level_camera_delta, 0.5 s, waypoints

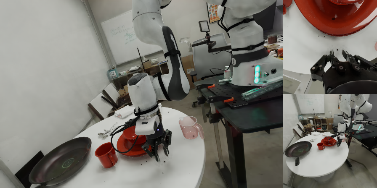R -47 423 448, -1 100 -1, 88 2 48, 40. Camera 455, -10 30 95, 95 31 0

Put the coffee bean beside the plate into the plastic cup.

R502505501501500499501
